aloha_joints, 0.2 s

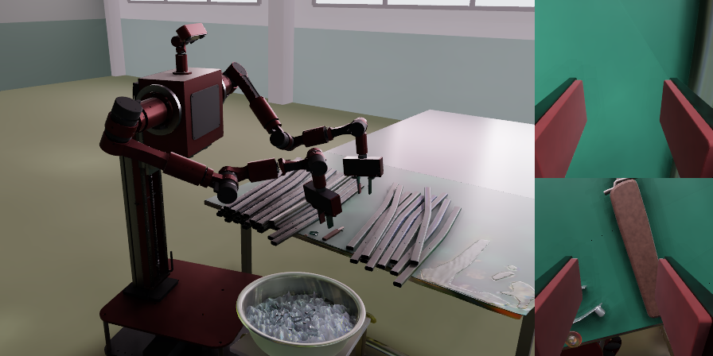R joints 152 -115 -92 -36 0 89 -31, 557 34 56, 12 23 -96, 80 -59 -4, 39. L joints -136 -111 77 -65 24 100 -81, 644 360 74, 13 -1 -99, 98 -13 13, 38. Camera 944 -1676 868, -32 88 -34, 94 34 0
[-2.380, -1.929, 1.343, -1.127, 0.413, 1.753, -1.405, 0.42, 2.656, -2.004, -1.597, -0.624, -0.003, 1.545, -0.547, 0.42]

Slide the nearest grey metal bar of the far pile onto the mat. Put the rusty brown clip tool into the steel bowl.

[-2.484, -1.857, 1.343, -0.858, 0.346, 1.565, -1.501, 0.41, 2.653, -1.981, -1.537, -0.615, 0.027, 1.518, -0.793, 0.54]
